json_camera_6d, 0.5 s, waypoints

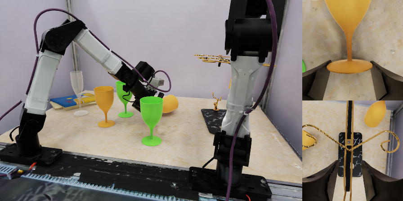R 324 -197 793, 7 23 97, 100 3 -7, 44. L -4 57 924, 47 50 73, 74 23 -63, 75. Camera 403, 0 -94 -33
{"right": {"position": [0.324, -0.197, 0.793], "rotation": [0.046, -0.972, 0.231, 0.997, 0.030, -0.074], "gripper": 0.044}, "left": {"position": [-0.004, 0.057, 0.924], "rotation": [0.485, -0.835, 0.261, 0.739, 0.232, -0.632], "gripper": 0.075}}

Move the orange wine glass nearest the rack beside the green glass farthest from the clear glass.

{"right": {"position": [0.324, -0.197, 0.793], "rotation": [0.047, -0.972, 0.230, 0.997, 0.031, -0.075], "gripper": 0.044}, "left": {"position": [-0.106, 0.076, 0.824], "rotation": [0.463, -0.856, 0.229, 0.736, 0.227, -0.637], "gripper": 0.064}}
